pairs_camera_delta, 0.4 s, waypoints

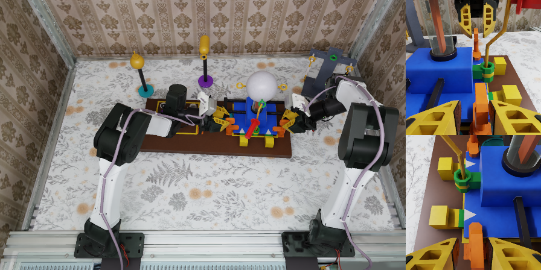R 272 -40 1009, -74 29 60, 7 -86 50, 23. L 77 -51 1028, 99 11 7, -6 86 -50, 23. Camera 959, -3 -50 -87

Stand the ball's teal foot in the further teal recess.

R: position x=+42 y=-26 z=-38 rotation rx=+3.3 ry=+3.0 rz=+7.3 grip=+1 | L: position x=-100 y=-27 z=-8 rotation rx=+1.9 ry=-5.0 rz=-10.5 grip=+1
